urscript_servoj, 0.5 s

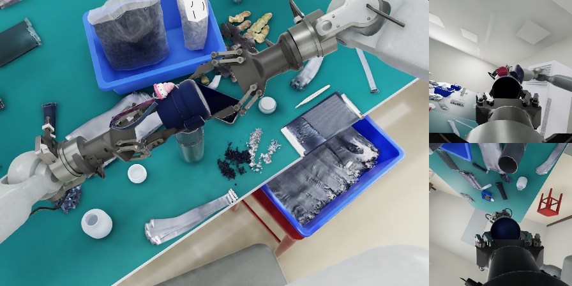R joints 62 28 -111 92 -105 -30 57, 458 -98 413, 1 95 -31, -92 -11 -36, 75. L joints 154 49 -88 -86 -116 -29 61, 457 -45 395, -1 -95 30, -94 11 32, 73. Camera 118 4 1064, 36 -14 -92, -37 -93 0
servoj([1.0906, 0.4821, -1.9290, 1.6098, -1.8320, -0.5296, 0.9868]) # right
rq_move(42) # right
servoj([2.6859, 0.8496, -1.5292, -1.5008, -2.0188, -0.5103, 1.0684]) # left
rq_move(46) # left

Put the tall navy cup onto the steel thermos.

servoj([1.0650, 0.4718, -1.8894, 1.6105, -1.8479, -0.5112, 0.9896]) # right
rq_move(159) # right
rq_move(0) # left
